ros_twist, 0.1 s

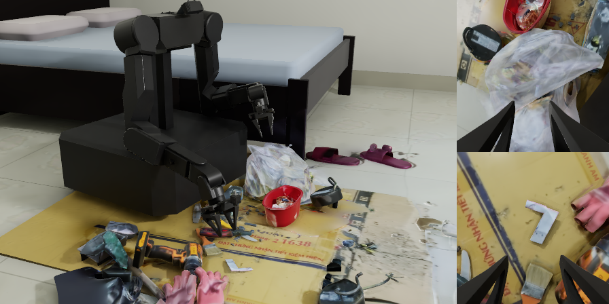R 476 -337 106, 45 -10 -89, -21 -98 0, 59. L 307 199 253, 41 -21 -89, -82 -50 -26, 39. Camera 1288 -1537 898, -52 78 -34, 83 56 0

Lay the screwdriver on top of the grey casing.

right_twist: {linear: {x: 0.000, y: 0.000, z: 0.000}, angular: {x: 0.00, y: 0.00, z: 0.00}}
right_gripper: {position: 0.060}
left_twist: {linear: {x: 0.000, y: 0.000, z: 0.000}, angular: {x: 0.00, y: 0.00, z: 0.00}}
left_gripper: {position: 0.040}
